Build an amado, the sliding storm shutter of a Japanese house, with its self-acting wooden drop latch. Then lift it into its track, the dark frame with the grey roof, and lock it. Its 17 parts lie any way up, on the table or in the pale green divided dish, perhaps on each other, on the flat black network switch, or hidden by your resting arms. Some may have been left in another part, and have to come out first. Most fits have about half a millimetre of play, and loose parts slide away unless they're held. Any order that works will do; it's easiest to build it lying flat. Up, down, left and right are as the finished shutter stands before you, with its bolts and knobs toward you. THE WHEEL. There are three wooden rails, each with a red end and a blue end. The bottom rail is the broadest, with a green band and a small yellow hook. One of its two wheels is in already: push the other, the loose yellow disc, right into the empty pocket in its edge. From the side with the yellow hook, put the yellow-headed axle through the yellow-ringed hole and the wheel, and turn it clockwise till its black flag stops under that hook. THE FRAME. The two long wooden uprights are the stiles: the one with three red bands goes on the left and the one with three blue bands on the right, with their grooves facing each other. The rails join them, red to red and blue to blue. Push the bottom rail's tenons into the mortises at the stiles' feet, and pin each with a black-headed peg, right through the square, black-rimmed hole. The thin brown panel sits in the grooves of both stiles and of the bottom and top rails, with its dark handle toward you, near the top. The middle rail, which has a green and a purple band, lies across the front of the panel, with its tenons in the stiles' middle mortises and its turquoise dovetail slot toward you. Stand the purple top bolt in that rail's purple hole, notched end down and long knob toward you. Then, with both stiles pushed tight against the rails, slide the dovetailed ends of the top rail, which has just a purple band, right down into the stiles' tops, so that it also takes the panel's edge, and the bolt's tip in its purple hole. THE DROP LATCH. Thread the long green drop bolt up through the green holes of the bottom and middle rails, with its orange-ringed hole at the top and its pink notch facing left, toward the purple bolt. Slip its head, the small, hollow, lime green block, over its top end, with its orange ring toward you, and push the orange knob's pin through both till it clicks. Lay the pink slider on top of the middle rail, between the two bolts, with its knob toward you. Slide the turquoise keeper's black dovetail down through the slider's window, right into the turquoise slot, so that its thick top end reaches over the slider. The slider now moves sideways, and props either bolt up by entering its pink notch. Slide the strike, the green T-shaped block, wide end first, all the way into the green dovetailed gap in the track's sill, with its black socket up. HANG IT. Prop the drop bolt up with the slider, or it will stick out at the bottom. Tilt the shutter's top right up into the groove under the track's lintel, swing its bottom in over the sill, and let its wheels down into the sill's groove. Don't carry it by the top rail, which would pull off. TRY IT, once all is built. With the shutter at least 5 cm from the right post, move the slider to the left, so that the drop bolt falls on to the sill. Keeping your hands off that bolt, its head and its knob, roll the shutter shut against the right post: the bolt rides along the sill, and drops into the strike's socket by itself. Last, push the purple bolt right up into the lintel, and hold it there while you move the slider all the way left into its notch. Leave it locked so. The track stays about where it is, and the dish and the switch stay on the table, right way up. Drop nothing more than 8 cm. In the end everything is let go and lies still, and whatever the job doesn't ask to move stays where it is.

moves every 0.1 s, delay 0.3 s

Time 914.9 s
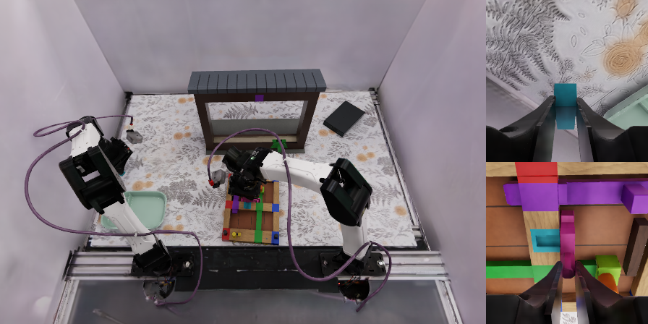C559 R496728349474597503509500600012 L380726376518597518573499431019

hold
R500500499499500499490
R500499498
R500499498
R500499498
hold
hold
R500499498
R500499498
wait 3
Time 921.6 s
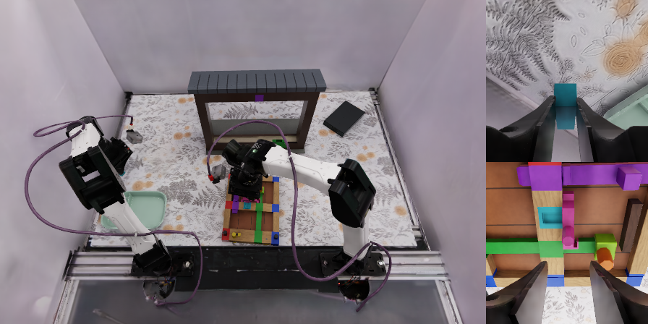C559 R498719348476597501509501600039 L380726376518597518573499431019

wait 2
R508495493501515497500
R515491486501530494500
R523489481503544493500
R530487477504553492500
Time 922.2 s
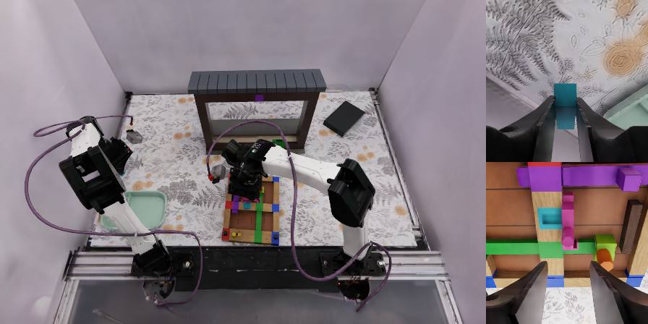C559 R497719348476597501510501599039 L380726376518597518573499431019

R535488475507557494505
R535490477510559496505
R536497479513560499506
R535502481515561501500
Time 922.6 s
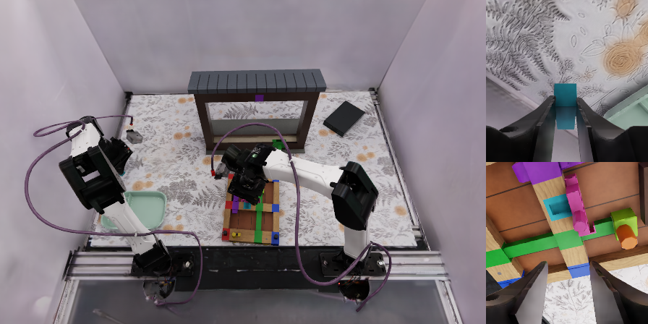C559 R501718343483598508542500591039 L380726376518597518573499431019

R533508483518560505500
R529510487521560509500
R527515489524559513500
R525518491526558517500
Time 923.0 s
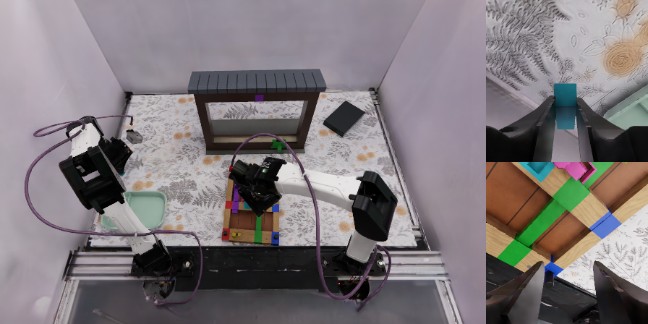C559 R511718334495598521581492558045 L380726376518597518573499431019

R517512499522544514500
R510504507517530511500
R502496515513518507500
R504496514511511504500
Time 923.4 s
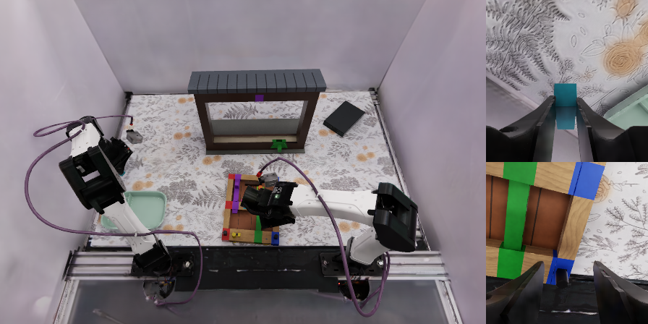C559 R521725324504592539599493507045 L380726376518597518573499431019

R507497511509507501500
R509497510508505500500
R509497509507503499500
R507497507505501499500
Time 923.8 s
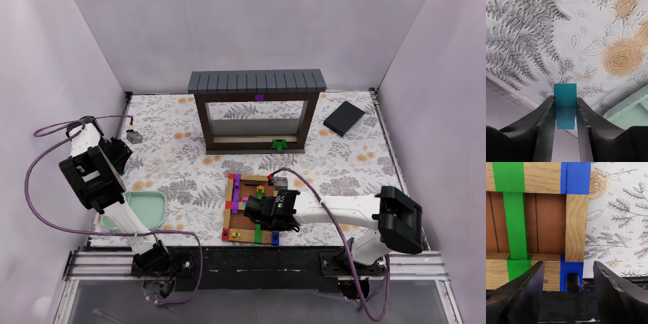C559 R519725325503590543600499495045 L380726376518597518573499431019

R504498504503500499500
R502500502
hold
hold
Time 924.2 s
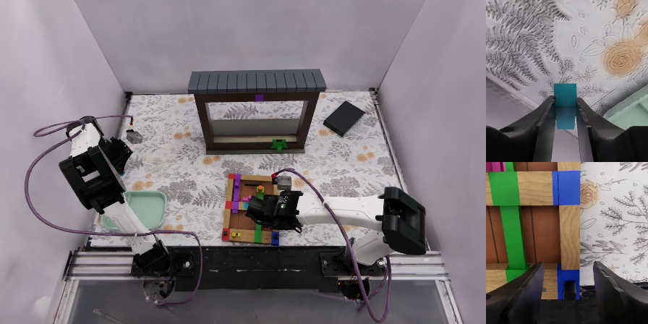C559 R521724327504588548600500491045 L380726376518597518573499431019

hold
hold
hold
hold
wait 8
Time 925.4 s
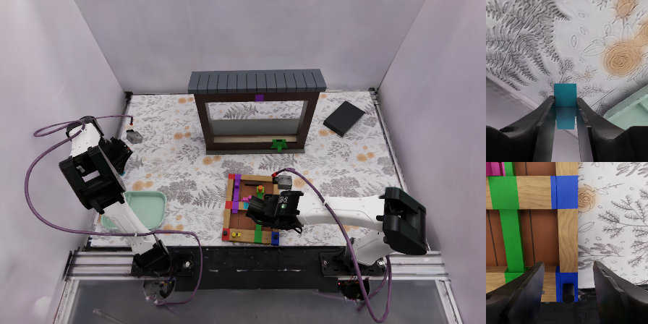C559 R521724328504587549600500491045 L380726376518597518573499431019

hold
R500509501
R500516503
R501521504
R500517504
R497514504
R496511503
R497512503
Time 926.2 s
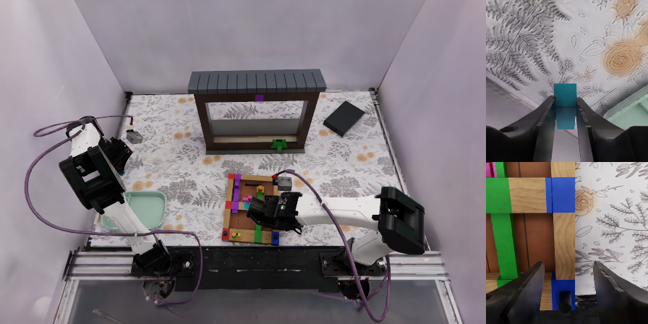C559 R522728328506587549600498491045 L380726376518597518573499431019

R499512503
R498512503
R498512503
R498511502
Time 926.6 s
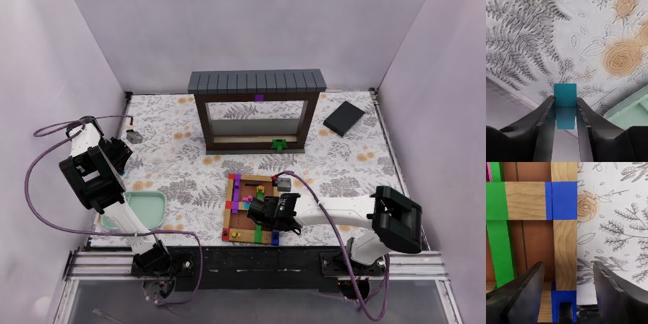C559 R522731329505587549600499492045 L380726376518597518573499431019

R499508502
R499504501
R499503501
R500503500
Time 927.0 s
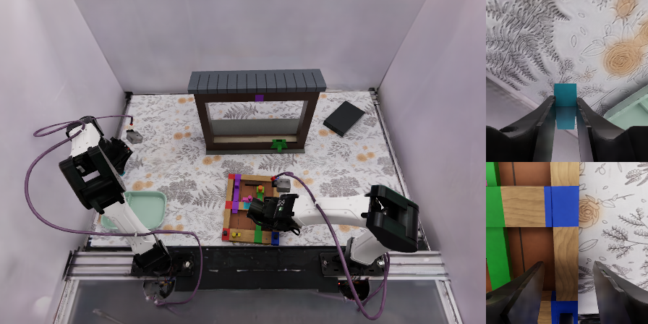C559 R522733330505587549600499492045 L380726376518597518573499431019

R500502500
R500502500
hold
hold
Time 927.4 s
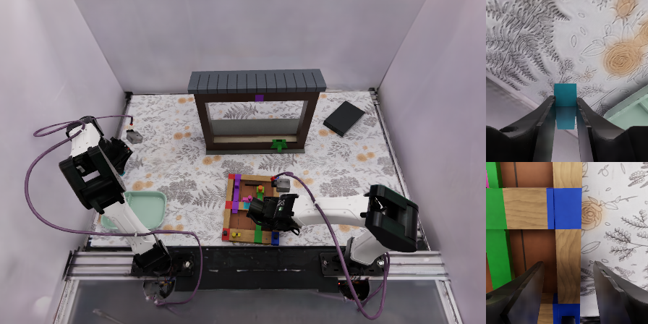C559 R521734330504587549600500492045 L380726376518597518573499431019

hold
hold
hold
R500500500501500500460
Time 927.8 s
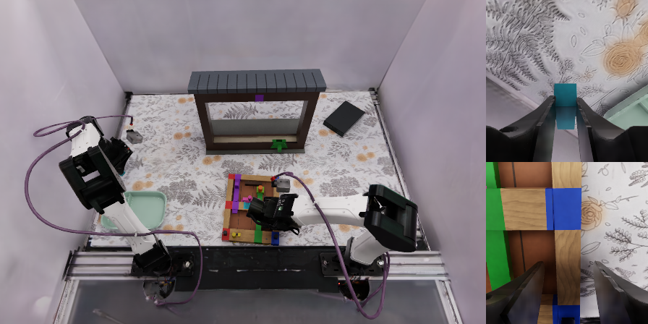C559 R521734330504587548600500491045 L380726376518597518573499431019

R500500500501500500460
R500500500501500500465
R500500500501500500481
R500500500501500500481
R500500500501500500481
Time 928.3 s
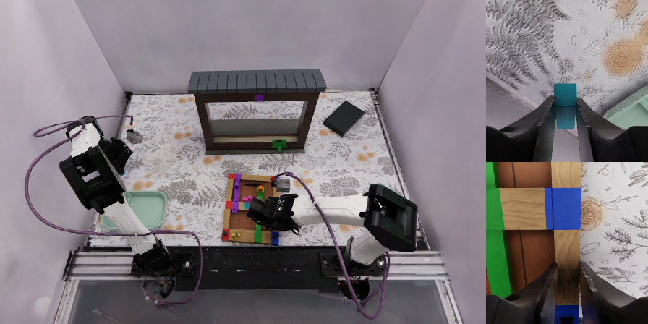C559 R521734330504587548600500492020 L380726376518597518573499431019

R502502499500500499490
R504504498499500499490
R506506497498500498490
R507508495497499497490
R507509494497499497490
R507509494497499497490
R507509494497499497490
R507509494497499497490
R507509494497499497490
R507509494497499497490
R507509495497499497490
R507509495497499497490
R507509494497499497490
R507509494497499497490 L520486490497497499490
R507509494497499497490 L540472480494493498490
R507509494497499497490 L560461472492490498490
R507509494497499497490 L572452466490488498490
R507509494497499497490 L575455464489485499490
R507509495497499497490 L574463462487482499490
